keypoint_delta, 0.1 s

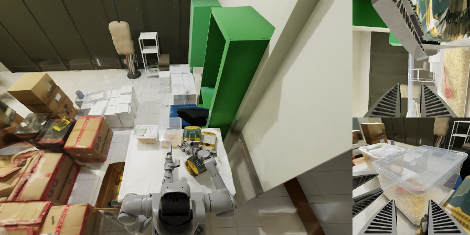R 17 1256 681, -59 50 63, 73 1 68, 63. L -80 1243 659, 4 1 100, 6 100 -1, 39. Camera 1388, -2 78 63, 100 2 0

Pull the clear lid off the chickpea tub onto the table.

R500501501496500498503500504 L504501506499493501499502500
